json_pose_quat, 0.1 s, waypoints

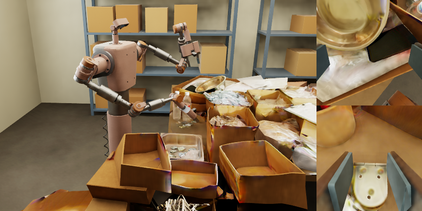R 544 166 51, 48 50 -72, 71 -70 -1, 32. L 458 391 420, 28 2 -96, -67 -72 -21, 78. Camera 944 -1737 868, -32 88 -34, 94 34 0
{"right": {"position": [0.544, 0.166, 0.051], "rotation": [0.150, -0.856, -0.357, -0.343], "gripper": 0.032}, "left": {"position": [0.458, 0.391, 0.420], "rotation": [0.062, -0.918, 0.372, -0.125], "gripper": 0.078}}

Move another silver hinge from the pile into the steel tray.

{"right": {"position": [0.540, 0.127, 0.104], "rotation": [0.150, -0.855, -0.355, -0.348], "gripper": 0.000}}
